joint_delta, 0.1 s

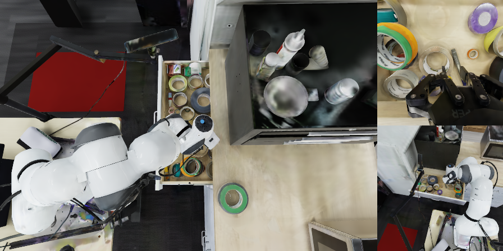R joints 10 47 11 -112 -24 157 40, 539 229 -58, 0 0 -100, 1 100 0, 35. Camera 481 37 1091, 0 22 -97, 100 -1 0

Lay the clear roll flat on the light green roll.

R510541488526494518505500
